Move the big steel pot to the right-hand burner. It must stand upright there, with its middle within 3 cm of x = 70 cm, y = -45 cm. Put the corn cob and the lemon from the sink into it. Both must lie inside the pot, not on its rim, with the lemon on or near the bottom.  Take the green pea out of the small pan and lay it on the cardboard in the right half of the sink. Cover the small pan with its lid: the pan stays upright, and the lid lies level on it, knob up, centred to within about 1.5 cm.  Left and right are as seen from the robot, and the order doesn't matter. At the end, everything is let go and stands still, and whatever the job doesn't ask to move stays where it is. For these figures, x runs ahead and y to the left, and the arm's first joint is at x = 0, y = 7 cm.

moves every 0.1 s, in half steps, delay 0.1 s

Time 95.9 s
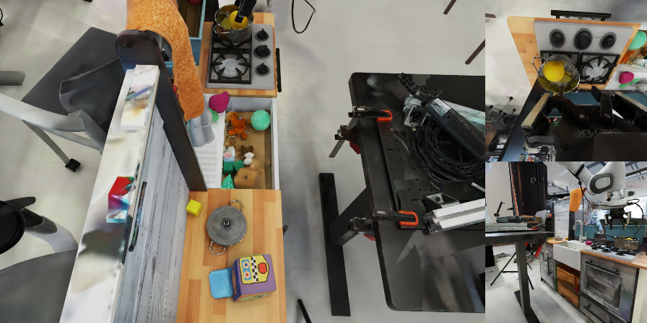C564 R502661457466594500502501400075e606555384

R554424456498496499510
R542458461
R530488465
R521502473
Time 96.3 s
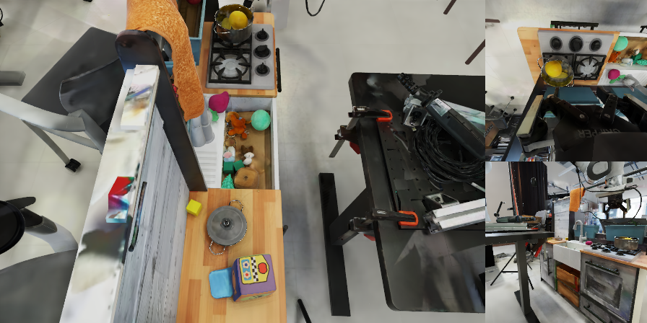C564 R507648454467594499501500400090e610540383

R513504479
R510504480
R512506483
R508506488
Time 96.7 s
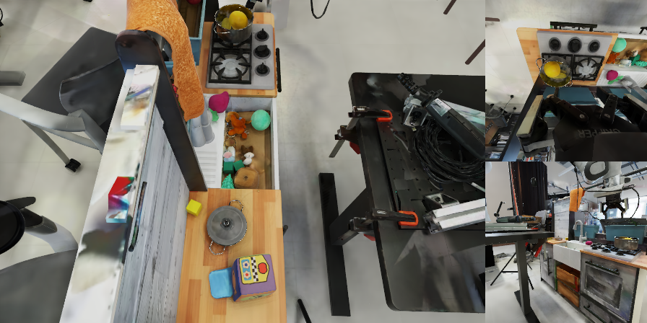C564 R508648452466594500503501400090e611537383

R504504493
hold
hold
R497502503
